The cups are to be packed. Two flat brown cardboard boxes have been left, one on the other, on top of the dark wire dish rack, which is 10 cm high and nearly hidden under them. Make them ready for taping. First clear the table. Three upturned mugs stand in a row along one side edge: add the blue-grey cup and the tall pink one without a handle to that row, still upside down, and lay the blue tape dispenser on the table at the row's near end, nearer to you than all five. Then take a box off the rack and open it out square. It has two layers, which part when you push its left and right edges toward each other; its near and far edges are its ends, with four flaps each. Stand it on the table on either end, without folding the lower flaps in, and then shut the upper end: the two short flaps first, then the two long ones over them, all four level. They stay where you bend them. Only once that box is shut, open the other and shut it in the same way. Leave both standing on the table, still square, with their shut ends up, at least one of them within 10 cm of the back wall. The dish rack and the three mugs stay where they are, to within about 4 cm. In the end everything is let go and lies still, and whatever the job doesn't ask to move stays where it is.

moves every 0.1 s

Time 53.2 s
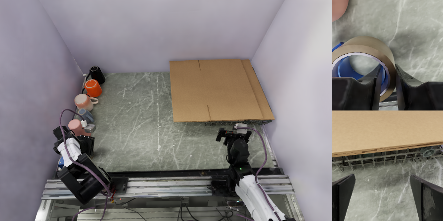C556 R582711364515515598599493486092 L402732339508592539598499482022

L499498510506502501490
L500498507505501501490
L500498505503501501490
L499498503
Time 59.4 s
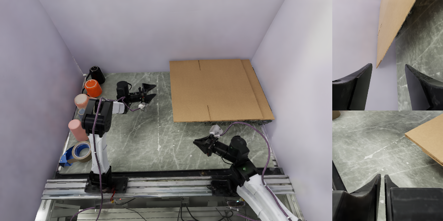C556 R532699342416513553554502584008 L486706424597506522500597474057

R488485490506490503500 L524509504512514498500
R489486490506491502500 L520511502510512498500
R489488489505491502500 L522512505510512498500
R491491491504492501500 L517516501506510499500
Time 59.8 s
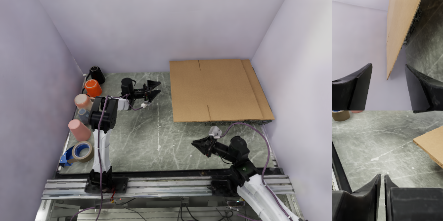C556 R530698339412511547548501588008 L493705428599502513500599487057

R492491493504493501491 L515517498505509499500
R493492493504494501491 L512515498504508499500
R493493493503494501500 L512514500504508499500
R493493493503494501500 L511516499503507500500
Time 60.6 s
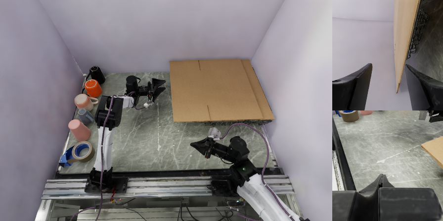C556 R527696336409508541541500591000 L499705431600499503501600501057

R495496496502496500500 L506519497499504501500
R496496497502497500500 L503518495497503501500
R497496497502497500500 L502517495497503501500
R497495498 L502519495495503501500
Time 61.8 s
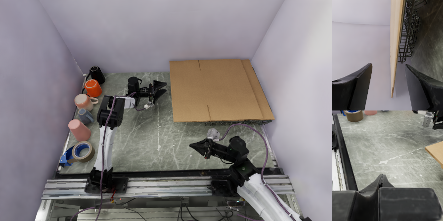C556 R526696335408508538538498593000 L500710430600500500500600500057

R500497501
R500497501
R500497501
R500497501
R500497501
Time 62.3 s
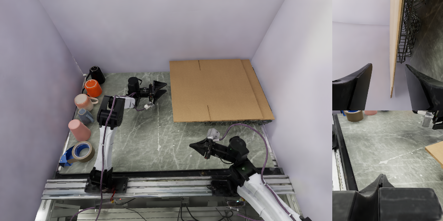C556 R526696335408508538538498593000 L500710430600500500500600500057

R500497501
R500497501
R500497501 L500498500
L499498500
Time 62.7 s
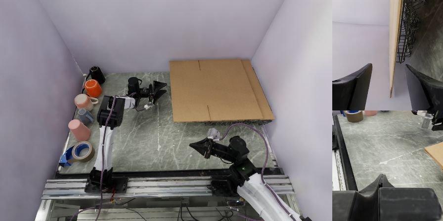C556 R526695335408507538538498593000 L500710430600500500500600499057

L499498500
L499498500
L500497500
L500497501
L514499501500499500500
L527501502500498500500
L533501503500497500500
L535501504
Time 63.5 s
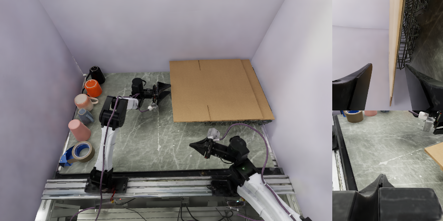C556 R526695335408507538538498593000 L507710427600500498500600500057

L528501508500497500500
L520503511499496500500
L515505512498496500500
L513506511497496500500
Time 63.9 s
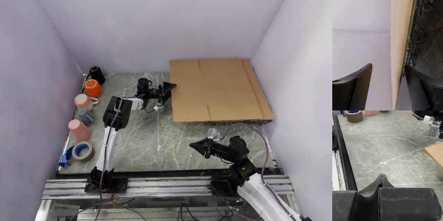C556 R526695335408507538538498593000 L514709427600500498500600501057

L510506510497497500500
L510505508497498500500
L509504508
L509503508
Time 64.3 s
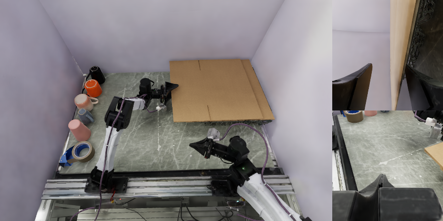C556 R526695335408507538538498593000 L517710427600500498500600501057

L510503507498499500500
L509504507
L507504507
L504505508
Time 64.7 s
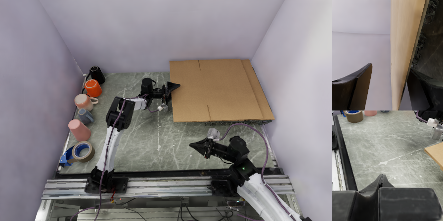C556 R526695335408507538538498593000 L519709427600500497500600501057

L502505508498498500500
L501505508498497500500
L501504508498497499460
L501504508498497499460
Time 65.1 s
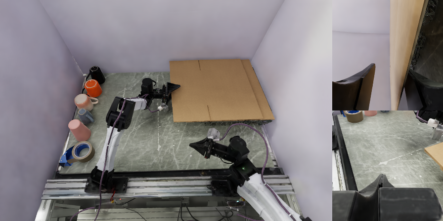C556 R526695335408507538538498593000 L519710427600500498500600500033

L501503507499498499460
L501499505501499499480
L501494503502499499486
L500494502
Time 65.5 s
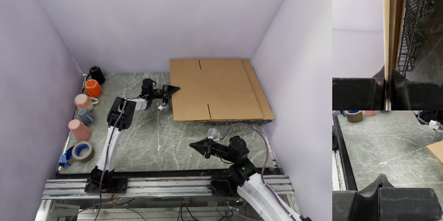C556 R526695335408507538538498593000 L520711429600500499500600499004

L500497500
L500497500
L500497500
L500497500
L500497500
L500498500
L499498500
L499498500
L499498500
L499498500
L499498500
L499498500
hold
L499498500
hold
L497491493499502500497
L494483486499503501497
L492470483497504501497
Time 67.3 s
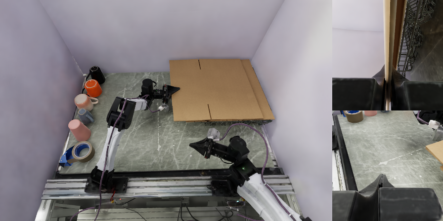C556 R526695335408507538538498593000 L519711428600500500500600498004

L491457482495504501497
L492455486496504500497
L492450487495505500497
L493446487494505499497
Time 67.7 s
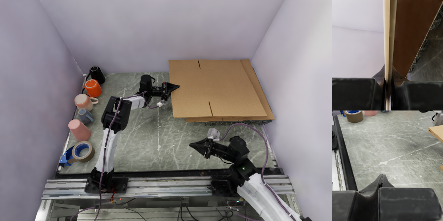C556 R526695335408507538538498593000 L518701425600502499498599488004

L492442486493506499497
L492436486491505498497
L491432486490505498497
L491430487489505498497
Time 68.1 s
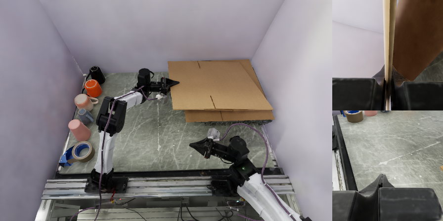C556 R526695335408507538538498593000 L517691422600503499497597475004

L492442490494505498497
L492439492495505497497
L492436492494505497497
L491432491491505497497
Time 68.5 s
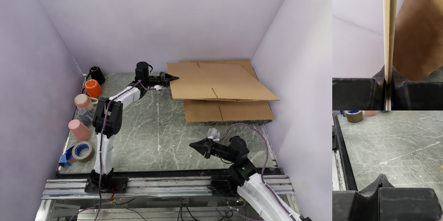C556 R526695335408507538538498593000 L516680422600503499497591458004

L487425487490504496497
L483421483491504496497
L482425481492504496497
L478428478492504496497
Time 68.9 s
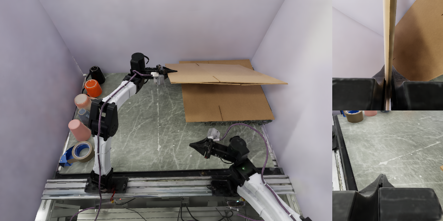C556 R526695335408507538538498593000 L513665420600501500499583444004

L476433476490502496497
L476441475490502497497
L473445473489500497497
L471449471489499497497
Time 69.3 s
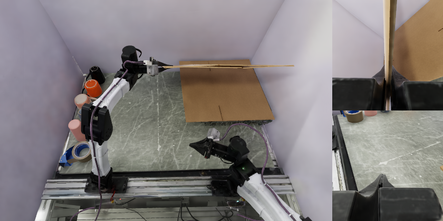C556 R526695335408507538538498593000 L507653415600499502502574433004

L472456472489498498497
L470462470488497498497
L469467470487495498497
L471474473487495498497
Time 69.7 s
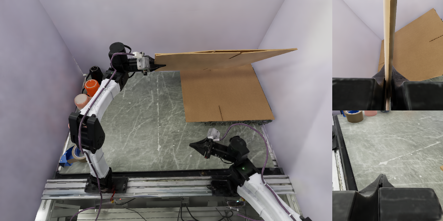C556 R526695335408507538538498593000 L498640405600497507507562422004

L469476474486493498497
L468475475487492498497
L469479477487492498497
L468480475487491497497
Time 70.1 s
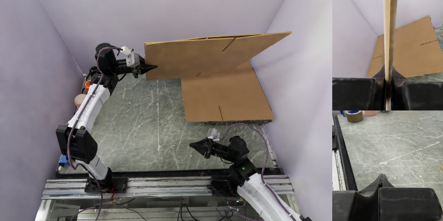C556 R526695335408507538538498593000 L489634397599497516515549414004

L468482474487490497497
L470486476487491497497
L469486475487490496497
L468487475488490496497
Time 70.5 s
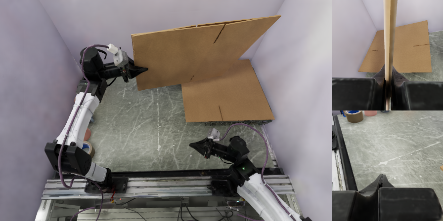C556 R526695335408507538538498593000 L480629388597497526525535410004

L470491477488490496497
R499495513 L471491478489491496497
R498490527502500499500 L473493480490491495497
R498484540503500499500 L473496480489491495497
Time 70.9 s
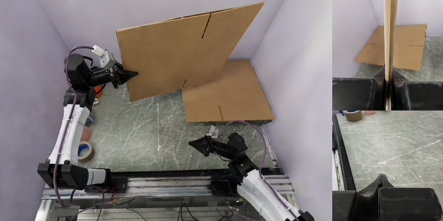C556 R526696340408510538538501592000 L471626379593497536536522409004

R499481536506500500500 L479497486492493496497
R499478535508498501500 L478496485492493496497
R498479535508497501500 L477497484492493496497
R499479542506498500500 L473500481491492495497
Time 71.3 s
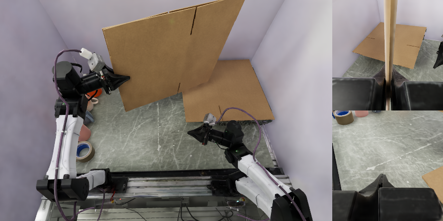C556 R525692352408511539539500592000 L464625373589496546546511412004

R500486533505499500500 L479499485493494496497
R501489532504499500500 L481498482495495497497
R501487533505498501500 L481499481495496497497
R501487543503498501500 L476502478494495496497
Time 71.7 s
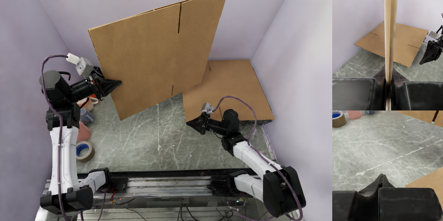C556 R524691364409512539539500592000 L457624367584496554555503416004

R502491534 L481502483495496497497
R502492532 L480507484499495499497
R502491533503498501500 L478513485501494501497
R502490542 L472522484502491502497
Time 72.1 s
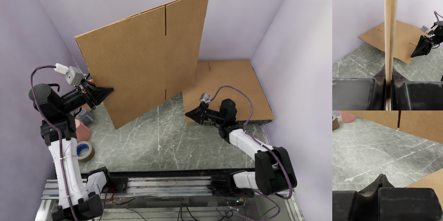C556 R523690376408511538539501592000 L450627360577496563563498422004

R503493533 L476515489504492503497
R503494532 L485519495506496504497
R503494533501498501500 L491526500506499504497
R503493542 L491538503505499504497
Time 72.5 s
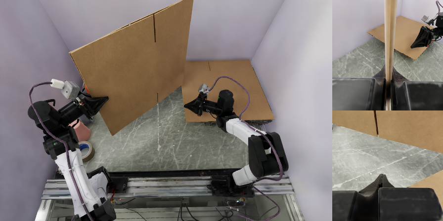C556 R522688387408510538538501592000 L445635356572495570570500428004

R504495534 L490530505504498503497
R505496532 L492527506505499504497
R504496532500499502500 L495527505506500504497
R504496541 L496536505504501504497
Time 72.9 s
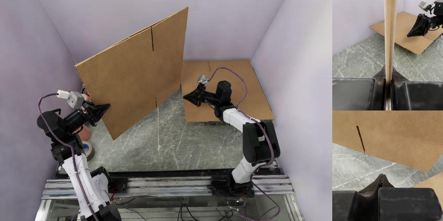C556 R522687400408509538538499593000 L444647356570495571571499430004

R506501532 L496530506503501503497
R506500532 L496525505504501503497
R505497533499499502500 L496523505505501504497
R505495541499499503500 L496528504504501503497
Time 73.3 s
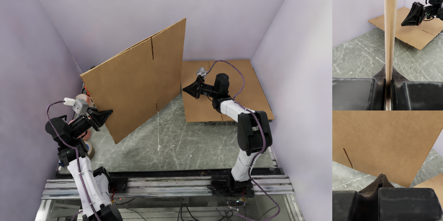C556 R521686410408507538538497592000 L444656357570496571571497430004

R506501532497500502500 L496521504503501503497
R507502532496500502500 L497518503504501504497
R506499533497500502500 L497516503505501504497
R506496540498499503500 L497520503505501504497
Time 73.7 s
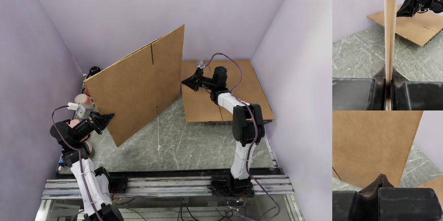C556 R521685424408504538538496592000 L444665357570496572572496430004

R507501532497500502500 L497518503505502504497
R508506527495500502500 L497510503506502505497
R508506521494500502500 L497504503506501505497
R507502521495500502500 L497503503506501505497
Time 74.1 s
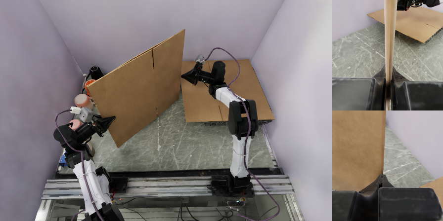C556 R520685434407502538538495592000 L444669357570495571571498430004

R507503518495500502500 L497504502505501505497
R508504514495500501500 L497504503505501505497
R508505511495500501500 L497503503505501505497
R508505510495500501500 L497503503505501505497
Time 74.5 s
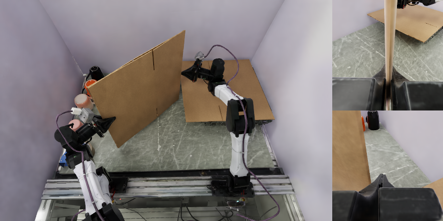C556 R520684438407500538538495593000 L444670357570495571571498430004

R509505509495500501500 L497503503505501505497
R509505509495500501500 L497503503505501505497
R509505509495500501500 L497502503505501505497
R509505507495501501500 L497502503505501505497
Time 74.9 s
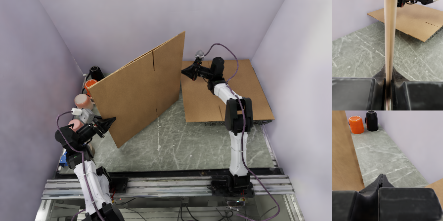C556 R520684441407499537537495593000 L444671357570495571571499430004

R508505504495501500500 L497501503505501505497
R508505502494501500500 L497501503505501505497
R508504501495501500500 L497500503505501505497
R508504502495501500500 L497501503505501505497
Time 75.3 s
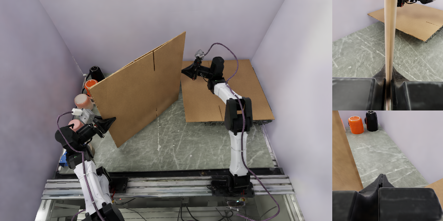C556 R520684442407500537537496593000 L444671357570495571571501430004

R508505501495501500500 L497501503504501504497
R508504501496501500500 L498501502503501502497
R506503501497500500500 L499501502
R503502500
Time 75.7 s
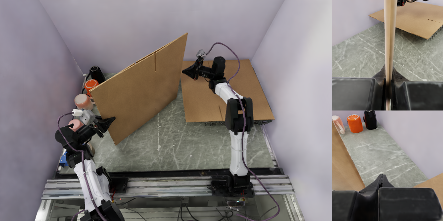C556 R523685442408501539539499592000 L443671357571495570570506429004

hold
R498500499
R498501499
R498500499
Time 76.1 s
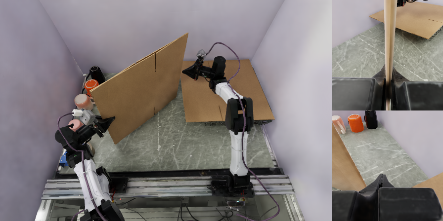C556 R523685442407501538538500593000 L443671357571495570570507429004

hold
hold
hold
hold
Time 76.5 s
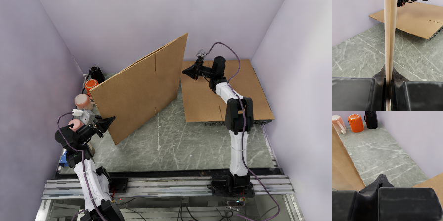C556 R523685442407501538538500593000 L443671357571495570570506429004

hold
hold
hold
R487501507499501500500 L499501500
R474503514498502500500 L499503500
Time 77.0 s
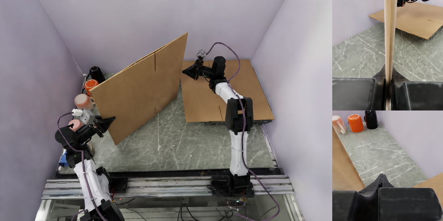C556 R522685443407501538538499593000 L443671357571495570570505429004

R466504518498503500500 L499504500
R455505516497502500500 L500505500
R451504513497501500500 L500504500
R464501510 L500504500
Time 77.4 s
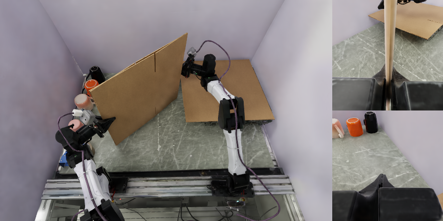C556 R509686447407500537537499593000 L443672357571495570570505429004

R477500504499502500500 L499506501500499500514
R487500499 L498508502499498500509
R493499498 L501507507497497498510
R493499496 L504506511494496496500
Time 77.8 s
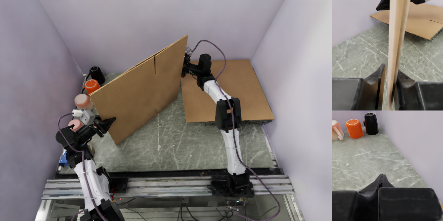C556 R506686448407501537537499593000 L443672358570494571572505430013

R492500495 L508505514495497496505
R492499494499501500500 L511503515496498498505
R492492496 L506498519498497500518
R492488496 L502492522499496501516
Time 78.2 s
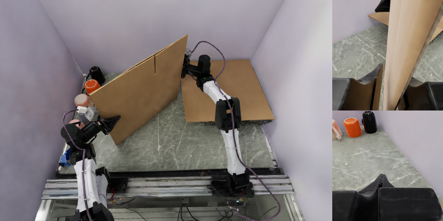C556 R505688448408502539539500592000 L446673361570494572572500430022

R491484497500501500500 L497489524500496502529
R489481495 L497490524499497501520
R487477494501499500500 L496493524498498501528
R487475494 L497492523499499501516
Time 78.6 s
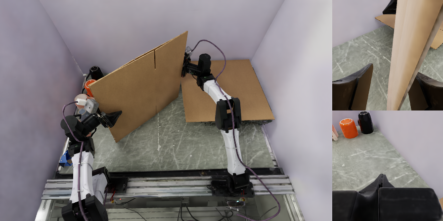C556 R507687450410502543543501590000 L444669369566494575575499434060

R488479493 L499492516500500502511
R486479492502498501500 L501495514501501502513
R485478491503498501500 L502498511500502502512
R484478491503497501500 L503500512500502502509
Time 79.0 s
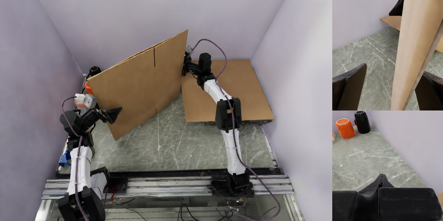C556 R508687452411504545545502589000 L442668374564494577577499436076

R483478490503497501500 L504498511500503502500
R482477489504496501500 L505498509500503502510
R480477488504495501500 L505498508500503502510
R480478488504495501500 L505499508500503502507
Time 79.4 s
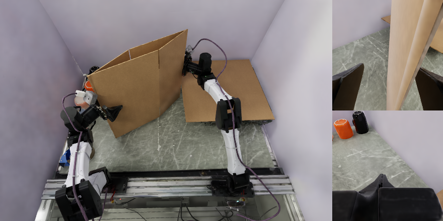C556 R508686452411504546546502589000 L442669378563495577577497436086

R481478488504496501500 L504497508501502503500
R484481490503497501500 L503493505503502503500
R488482491503497501500 L503491503504502503500
R489482492503497501500 L503493501504502503500
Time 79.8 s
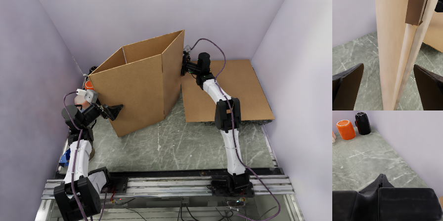C556 R506685451411503545545502589000 L442670379563496577577496436086

R490482492503498501500 L503493501503502503500
R492483493503498501500 L503494501503502503500
R495485495503499501500 L503494501502502503500
R500487497 L503495500502502502500
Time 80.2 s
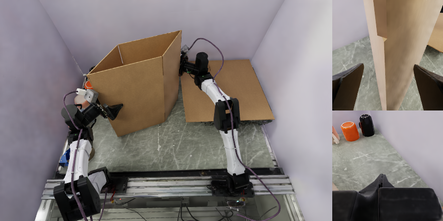C556 R502683449410502543543501590000 L442668380564495577577499436086

R504490500 L503497500
R506494502 L502500499
R506500503
R506504504
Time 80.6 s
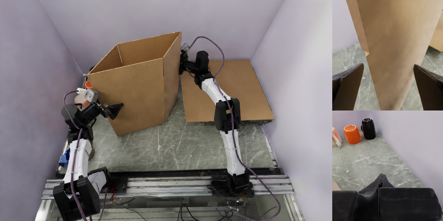C556 R502680448409501542542500591000 L442668380564495576576500435086

R505505504
R505505504
R505506504
R505506503
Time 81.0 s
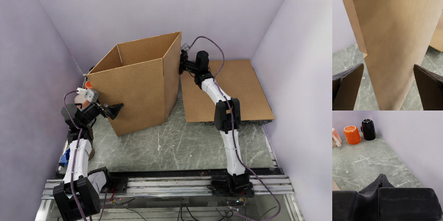C556 R502679448409500542542499591000 L442668380564495576576500435086

R504507503
R502507502
R502507502
R502507501
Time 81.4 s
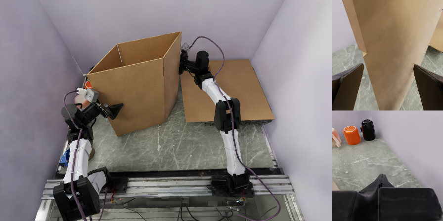C556 R502679448409500542542499591000 L442668380565495576576500435086

R503508502498500499500 L491502488499500500506
R505508502498499499500 L482504476499500500506
R506506503499498499500 L475505466500500500505
R506510503499496499500 L471511463500496500485
